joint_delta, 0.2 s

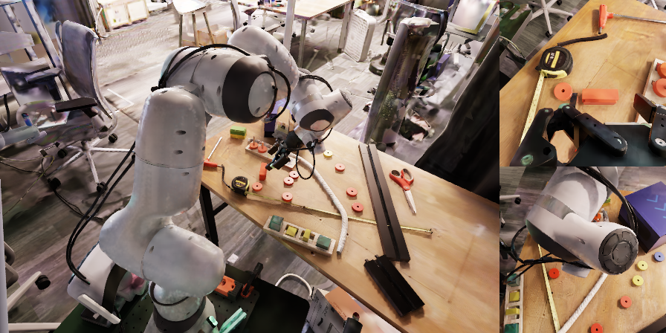R joints 3 26 -15 -110 40 106 37, 540 36 72, -22 60 -77, 94 35 0, 76. Camera -183 -295 781, 64 36 -68, 48 -88 -1

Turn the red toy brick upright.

R489521506511518483484499
